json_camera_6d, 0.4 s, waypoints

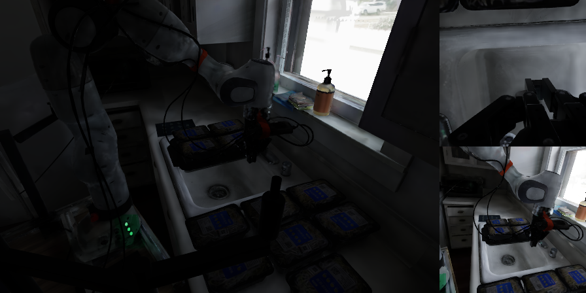R 116 45 872, -2 85 53, -94 16 -30, 16. Camera 673, 0 -85 -53
{"arm": {"position": [0.116, 0.045, 0.872], "rotation": [0.337, 0.507, -0.793, -0.941, 0.164, -0.295], "gripper": 0.016}}

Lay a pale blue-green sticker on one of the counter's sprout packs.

{"arm": {"position": [0.167, 0.129, 0.809], "rotation": [0.378, 0.489, -0.786, -0.926, 0.193, -0.325], "gripper": 0.000}}
